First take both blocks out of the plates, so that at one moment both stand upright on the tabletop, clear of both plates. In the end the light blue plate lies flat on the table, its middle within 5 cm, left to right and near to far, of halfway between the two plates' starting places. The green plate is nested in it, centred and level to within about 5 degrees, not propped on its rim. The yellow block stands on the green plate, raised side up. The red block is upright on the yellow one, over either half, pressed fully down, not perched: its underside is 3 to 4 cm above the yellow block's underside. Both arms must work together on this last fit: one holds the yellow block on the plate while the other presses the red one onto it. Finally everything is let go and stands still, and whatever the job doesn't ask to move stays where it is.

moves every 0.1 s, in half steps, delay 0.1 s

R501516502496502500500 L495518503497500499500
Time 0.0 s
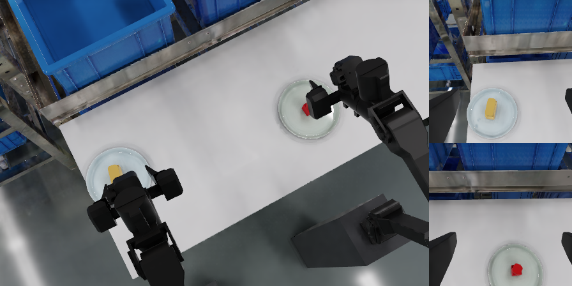C575 R558769363465564569589499546087 L447767305464560571590502543087

R502534504493506499500 L489538506494502497500
R505560504486510499500 L483564511488504495500
R506574508484514500500 L481578515486504494500
R509594509478518498493 L474602519481506494493
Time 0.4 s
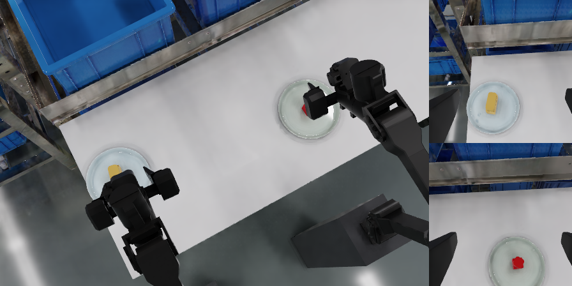C575 R559781364471571564592503539084 L443781306468568566591503541083

R510606510476522497493 L468618521478506493493
R510618510476524497494 L465630523477508492500
R510622510476524497500 L465628523477508492500
R510624510477526494494 L465626523477508492493
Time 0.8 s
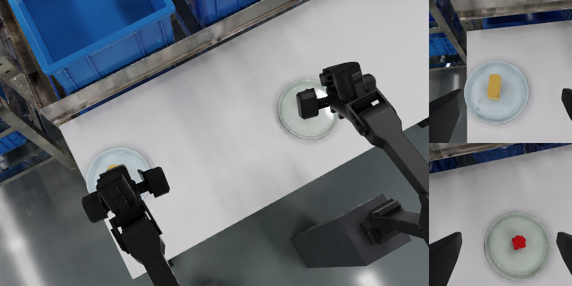C575 R561805365483582555597505522074 L436807310475579556593504536077

R511622512477526494500 L467628522476508490495
R510620510478526493494 L466628521476506490495
R510614510481526494500 L465628523478508489500
R509600509483524493495 L468606521482508492495
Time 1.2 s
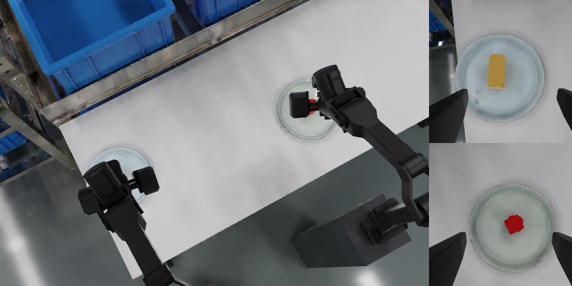C575 R564826367495589546600503505067 L431829314483588544595503531068

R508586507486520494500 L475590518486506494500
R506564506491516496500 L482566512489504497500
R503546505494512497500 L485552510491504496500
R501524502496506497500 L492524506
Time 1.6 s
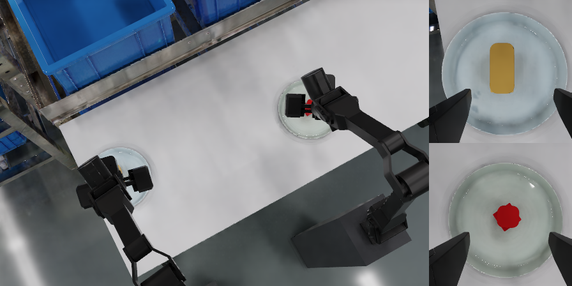C575 R565840368504592539600499493065 L427845316489592537596501527067

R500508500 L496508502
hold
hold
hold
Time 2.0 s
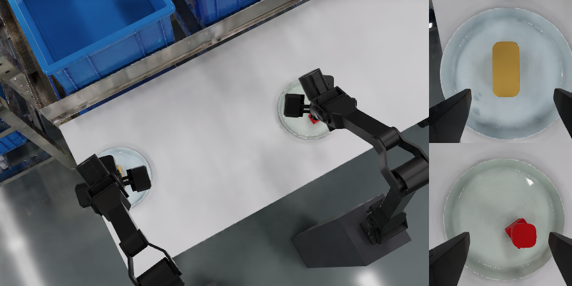C575 R565841368504592539600498492065 L426845316489592536596501527067

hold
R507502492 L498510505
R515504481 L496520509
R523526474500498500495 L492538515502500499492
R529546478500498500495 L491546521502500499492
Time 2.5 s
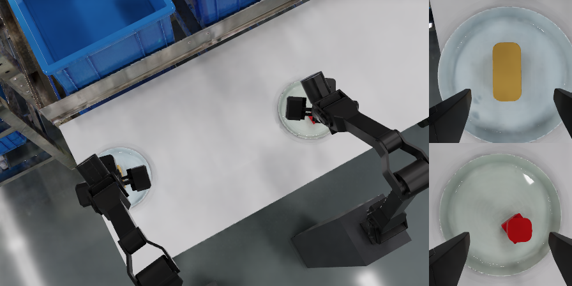C575 R568844364504592539600498493060 L425851318489592537596501527059

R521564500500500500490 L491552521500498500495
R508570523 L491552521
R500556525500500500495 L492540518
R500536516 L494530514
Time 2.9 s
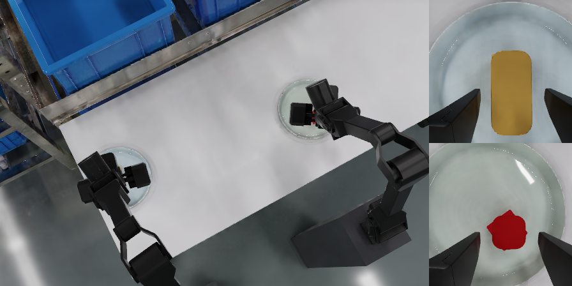C575 R570855367504592539600498493051 L424860322489592537596501527055

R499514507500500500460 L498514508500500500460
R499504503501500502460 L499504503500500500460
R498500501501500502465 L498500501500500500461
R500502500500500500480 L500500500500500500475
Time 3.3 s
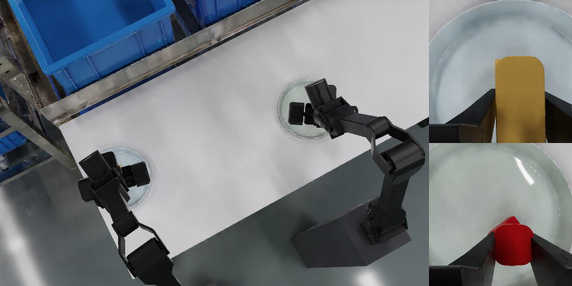C575 R570857367504592539600499493021 L424861322489592536596501527026

R499502498498500501481 L499498503501500502475
R499500498498500501481 L500500500500500500475
hold
hold
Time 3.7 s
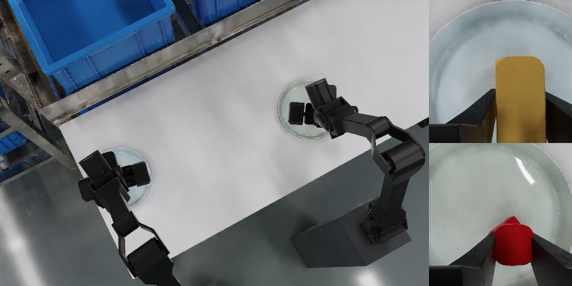C575 R570857367504592539600499493021 L424861322489592536596501527026

hold
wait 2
R500490500 L500486500
R500482500 L499472498
R496472493502496499490 L525452496500506500490
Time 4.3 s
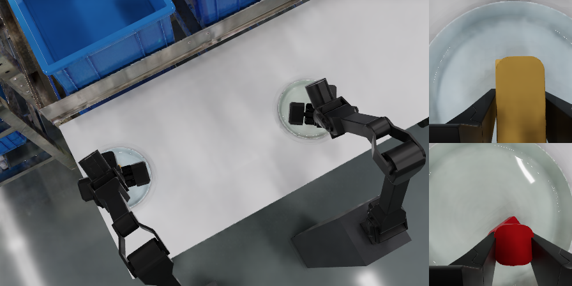C575 R570855367504592538600499493021 L424859322489592537596501527026

R494468485502494499490 L547440491500512500490
R488462470500490500490 L591464483500522500490
R489458463500488500490 L619494477500530500490
R479480439500480500490 L636512475500536500490
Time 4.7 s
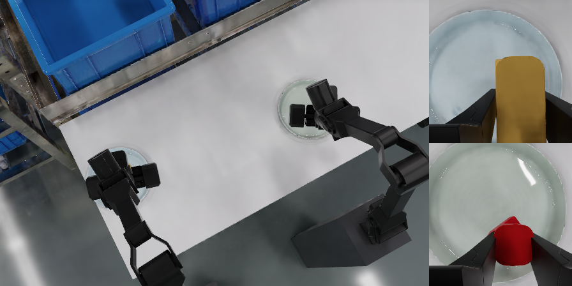C575 R568848362501592539600499499021 L439851319494592538599501514026

R472498422500476500490 L634508476500536500490
R469508412499472498490 L633506477500534500490
R470508414500472500490 L633506477500534500490
R471508416500472500490 L633506477499534498490
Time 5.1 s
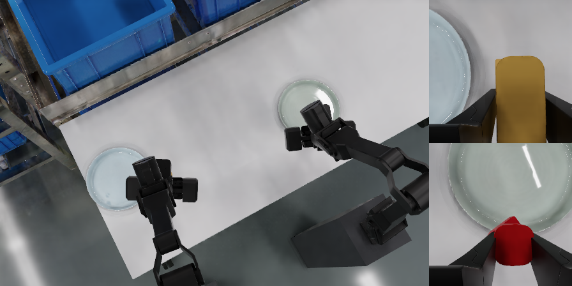C575 R563848346494592538599499517021 L466852314503592538599501490026

R471508416500472500490 L634506474499534498490
R478520442500482500490 L632506475500534500490
R487534466500490500490 L630506476500534500490
R492536484 L589530484500524500490
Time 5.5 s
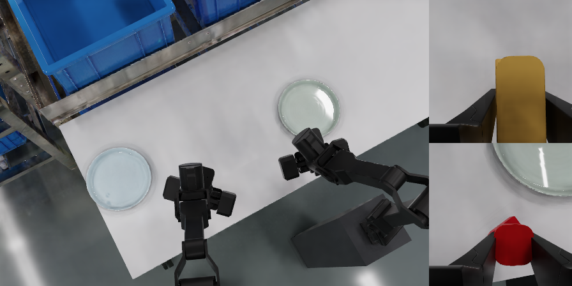C575 R558852334489592537595499531021 L492853310512592536594501466026

R493532488500496500490 L547552491500512500490
R497524495 L514548497
R500520500 L505534497
R501510502503500501532 L499516498500500500528
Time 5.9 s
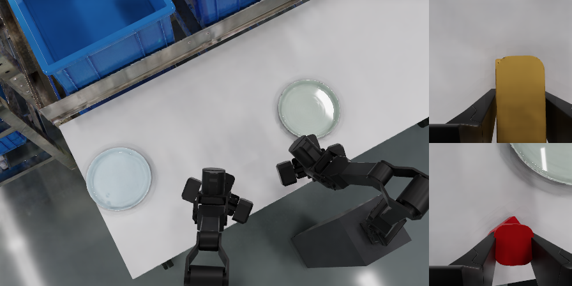C575 R557857332488592537595499532021 L498861309514592536592501461026

R500504500500500500532 L499508498500500500528
R500500500500500500529 L500502500500500500526
R501498502500500500508 L500500500500500500506
hold
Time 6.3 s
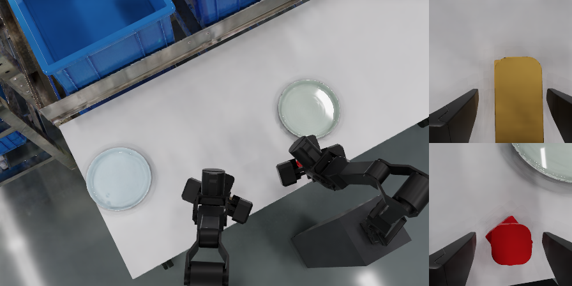C575 R558858332488592537595499532053 L498862309514592536592501461053

hold
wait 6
R500490500 L500486500
R500478500 L502470499
R506464508499502503500 L485436497498494496500
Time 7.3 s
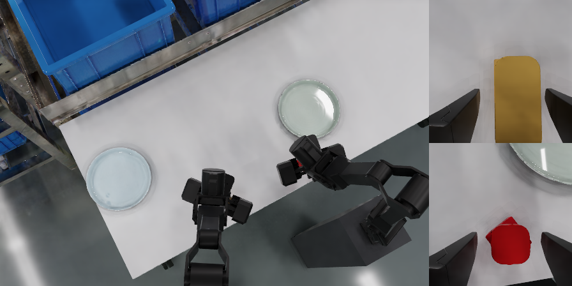C575 R558856332488592537595499532053 L498860308514592536592501461053

R512456514496502505500 L469410496497488495500
R526460527492504506500 L418440491494468485500
R533468537489506508500 L379480485490452478500
R544486549486508512500 L357504483489444474496
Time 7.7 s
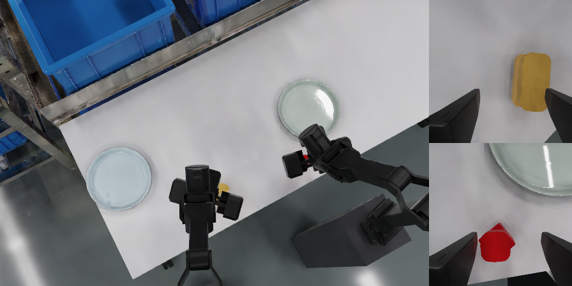C575 R562848337485593533596505529053 L483849307515592535598491481053

R548500556482508514500 L360506484489446474500
R556508563481510515494 L359508482489444474495
R561510567479512516494 L359508482487444475500
R565512572476512515500 L359508482487444475500
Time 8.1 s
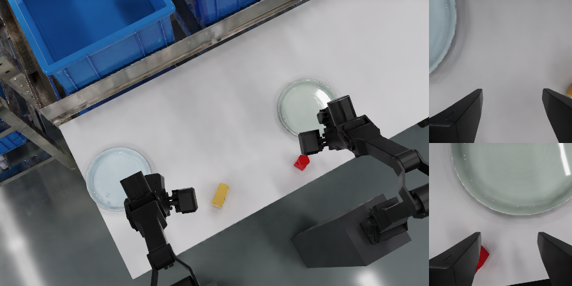C575 R572849349477595522596519520045 L455850303518593533594474521044

R567512575474512516500 L360506484487444475500
R563508571476512515495 L359508482487444475500
R558508567476512515495 L359506482487444475500
R550508555480510513500 L379506485489452479495
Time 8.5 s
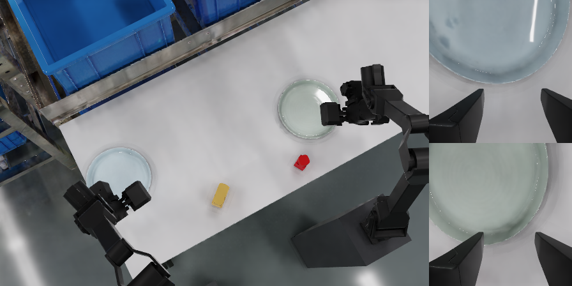C575 R585851363468594508595532507040 L428852300520593532574464557046

R545506551483508511500 L400504487491460482495
R531506533488504507500 L428502493493472488500
R522504524491504505500 L444502493495478491500
R510504510495502503500 L471502497497488495500
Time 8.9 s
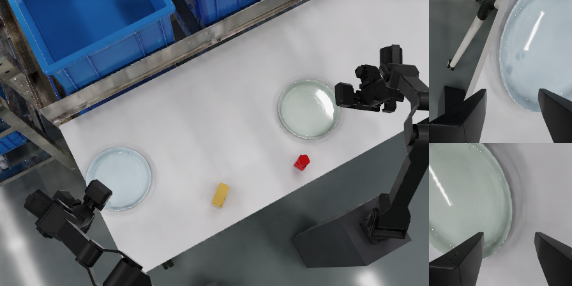C575 R592852371462593501593538500042 L412853298522592531555462574041

R502500504 L491500500
hold
hold
hold
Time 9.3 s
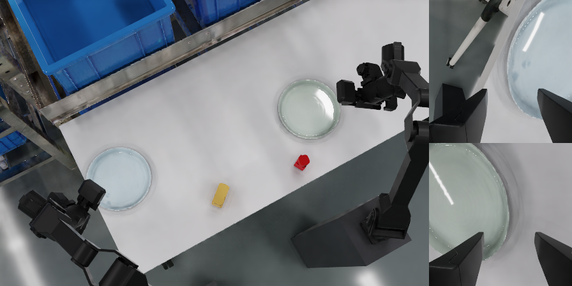C575 R592852372462592500592538499042 L411853298522592531553462576041

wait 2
R496512500500500500494 L503512505500500500495
R491526500500500500494 L505526509500500500495
R479552500500500500490 L512550518500500500490
R472568499500500500494 L517566527500500500493
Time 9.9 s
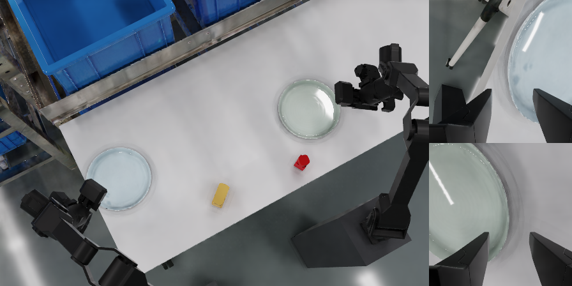C575 R590857372462592500592538499030 L412858300522592531553462576030

R476558497500500500494 L514558522500500500495
R484538500 L510540515
R492518502500500500473 L503518505500500500474
R498506501500500500479 L502506504500500500478
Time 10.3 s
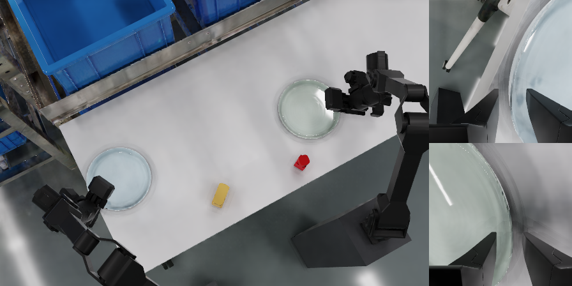C575 R586866371462593500592538499011 L414867303522592531553462576011

R500500500500500500490 L500500500500500500490
hold
hold
hold
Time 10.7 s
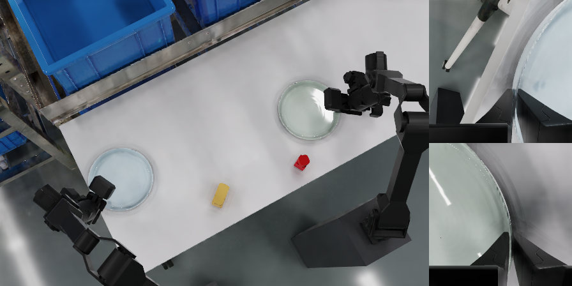C575 R586866371462592500592538499002 L414867303522592531553462576001

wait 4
R500494500 L500488500
R500488500 L500474500
R500484500 L525462509
R500484500 L552456517
R489480497 L590474533
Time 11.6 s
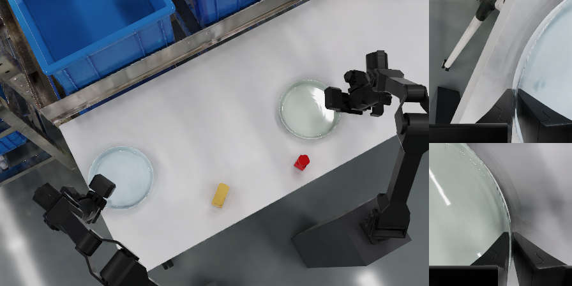C575 R586863371462592500592538499002 L421859306522592531553462576001

R480476492 L610492541
R472476490 L623502543
R468476487 L621500544502500499500
R463480486 L622500546
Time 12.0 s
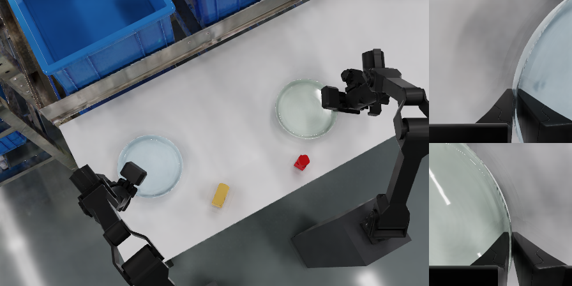C575 R582859370462593500593538499002 L442859313521593531553462576001

R460482485 L622500546
R457488482 L623500543501500497500
R455492483 L621500544
R456496485 L620500543
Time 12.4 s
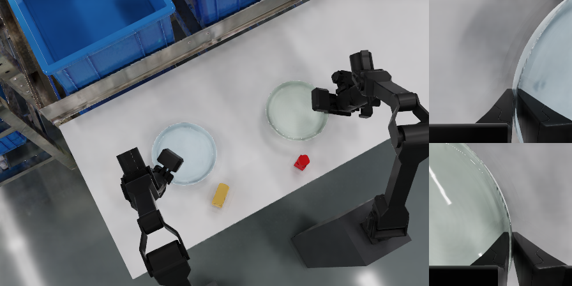C575 R572856366462593500593538499002 L469859323522592532553462575001

R461496487 L618498543
R471498488 L581520529
R480498492 L544542519
R486498494 L513544507
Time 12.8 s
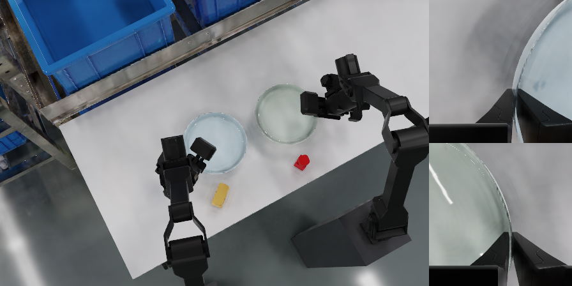C575 R567855365463593500593537499002 L482863328521592532553462575001

R486498494 L505532502
R491500496 L500514500500500500522
R495500498 L500504500500500500522
L501500502500500500517
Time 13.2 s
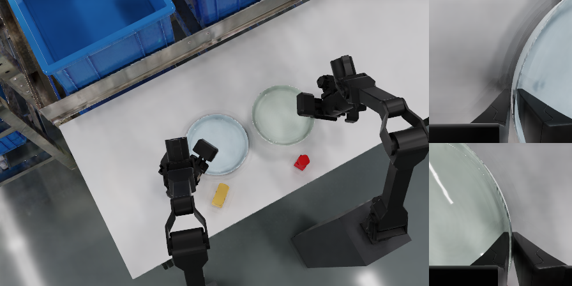C575 R565855364463593500593537499002 L483867328521592532553462576024

hold
hold
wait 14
R486498494 L497490495
R473500487 L495482491
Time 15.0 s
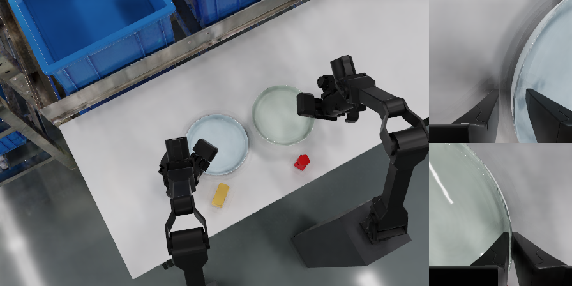C575 R565855364463593501593537499002 L483866328521593532553462576022

R438498472498500496499 L491464487501498497500
R411498461498500492499 L490452481501494497500
R383494451499500489499 L489446472499484494500
R376494446498502488499 L492444468499476489500
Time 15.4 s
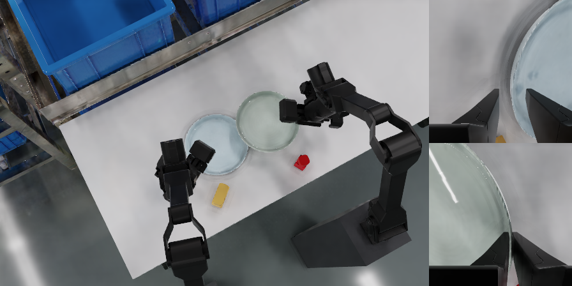C575 R545854356469595500595531499002 L481856324521592533547461579022

R372492446501502488499 L499456464499460480509
R372494446501500488499 L503464462498446474509
R400514461499500489499 L506478465496440471510
R426530476498502492499 L509486470497440470505
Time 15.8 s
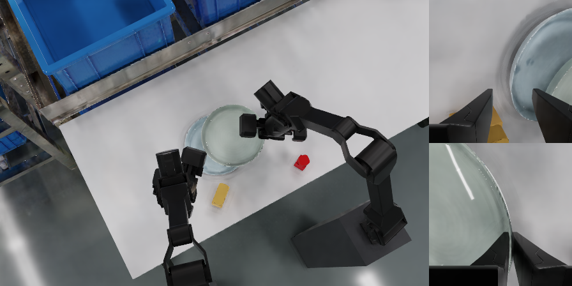C575 R524854347476597500597524500002 L481850318522590539514458590033

R455532492499502503499 L512494471498440467509
R467528497501500511499 L512496471498442467500
R480522501500500516499 L512496471497442465509
R491522500500500516499 L513496473496442463505
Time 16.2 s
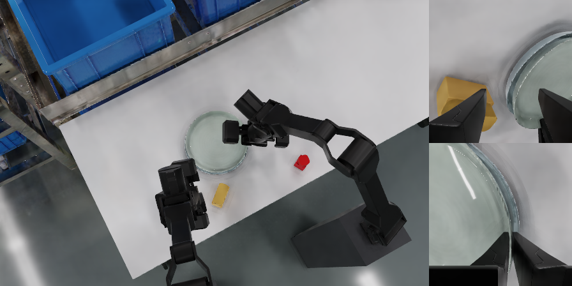C575 R517860347471596501596529499002 L484849312523585547467461586044

R497514499500500509499 L513498473495444462509
R500506500 L513500473495444462505
R499500498500500500521 L514500470496444459509
R502500499500500500521 L513498468496446459505
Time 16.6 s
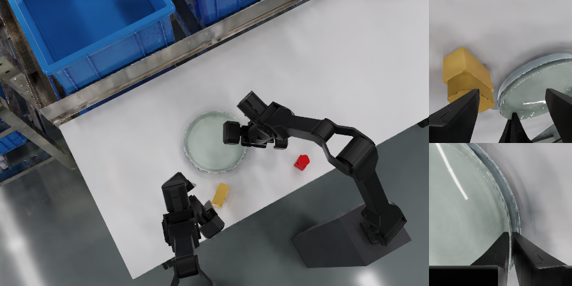C575 R516862347467594501594533499015 L486849306524580555424480562057

R508488498498500501521 L516504462496454463507
R512474498 L519510456497462470500
R521448498500500500511 L521512455499474478505
R529428498500500500511 L519514456500480484500
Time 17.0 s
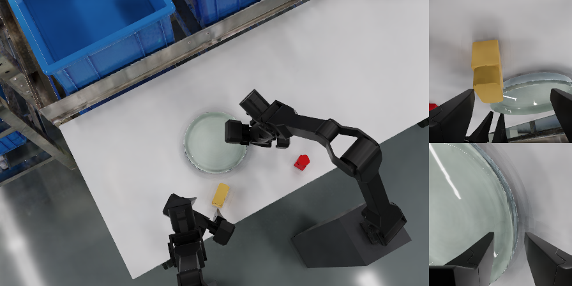C575 R519857347467594501594533498031 L490850299524577559409496542063

R524438498500500500509 L514512467500490491500
R517456498 L509510475
R510480497 L505504488
R504494500 L503502494
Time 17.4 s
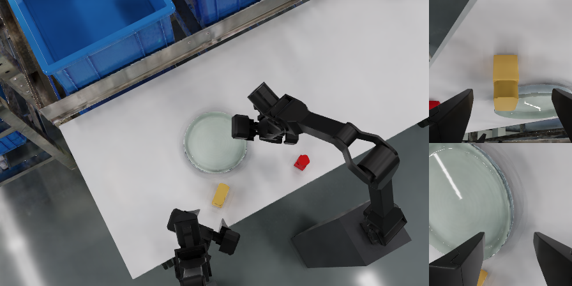C575 R522847347466594501594534499040 L492852293524576560408499538064

hold
hold
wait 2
R512500496496508500500 L502506508
R523498492491518500500 L506514515
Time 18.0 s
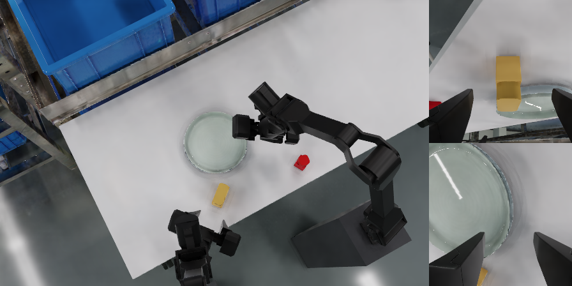C575 R523847346466594501594534498040 L492853293524576560408499538064

R548498484479536500506 L511528533501500502494
R566498479473550501506 L516540543500498500494
R588498474464566501510 L518544551502498499495
R598496468460576501506 L520546550
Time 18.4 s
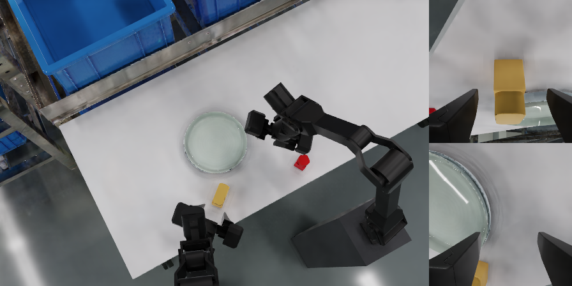C575 R535846342466594496587530462048 L495860301524576560407499538057

R605492467456580498510 L515534537
R604494465455578497505 L509524525
R590494470461568496508 L503512510500500500460
R582496475466560496500 L500504504500500500460
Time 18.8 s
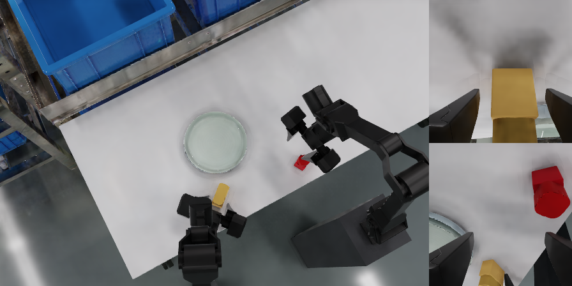C575 R555844335464593489553510416059 L497865306524576561407498538039

R556496482478542496505 L498500501500500500462
R538498486485528497500 L500500500500500500475
R517498493493514499500 L501500502500500500475
R506500499 L501500502500500500475
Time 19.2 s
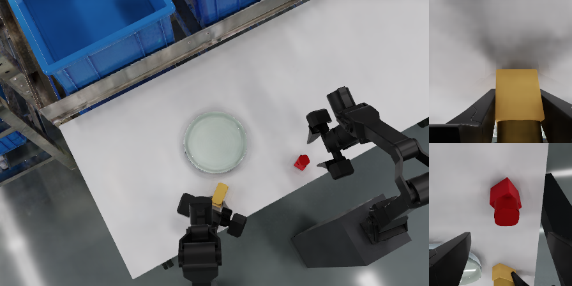C575 R564843332463592486533499406063 L497865306524576560407499538026

hold
hold
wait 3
R494514497 L500484500
R486524499500498500500 L502470499
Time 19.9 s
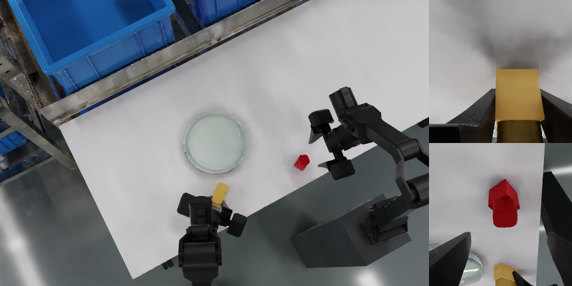C575 R563844332463592486533499405063 L497864306524576561407498538026

R473550496500496500490 L497444520
R464570496500494500490 L492424540
R470560495500498500494 L487446586
R482540496 L483478620
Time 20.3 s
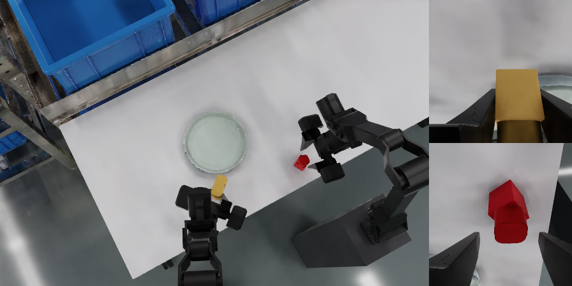C575 R557856331463592486535500406050 L495853318523576560407499538026

R493518499500500500460 L481494639
R499508498500500500460 L482498636
R499500503502500499464 L487526595
R500500500500500500480 L492552557
